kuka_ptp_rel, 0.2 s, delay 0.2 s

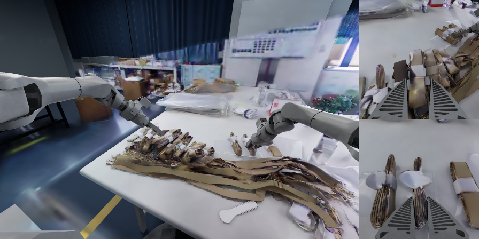R joints -24 -50 -63 -59 87 -49 -18, 475 -424 44, 54 -6 -84, -11 -99 0, 31. L joints -5 43 99 -62 -70 38 -43, 452 139 177, 31 -56 -77, -76 -63 15, 55. Base. Camera -239 24 608, 89 0 -46, -1 -100 -1

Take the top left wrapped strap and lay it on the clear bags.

R: GRIP(49.9)
L: PTP_REL {A1 0.90, A2 -0.85, A3 -0.25, A4 0.60, A5 -0.77, A6 0.00, A7 1.38}
L: GRIP(56.8)
